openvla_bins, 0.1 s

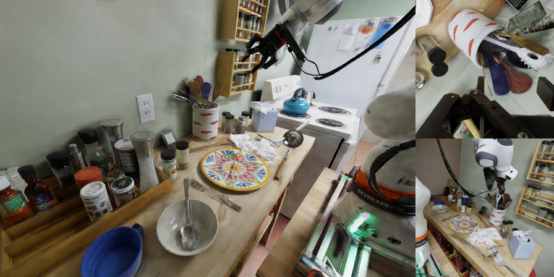R 171 -306 691, -67 55 51, -74 -43 -51, 65. Camera 408, 4 -89 -46

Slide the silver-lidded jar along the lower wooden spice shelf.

138 111 150 143 127 127 185
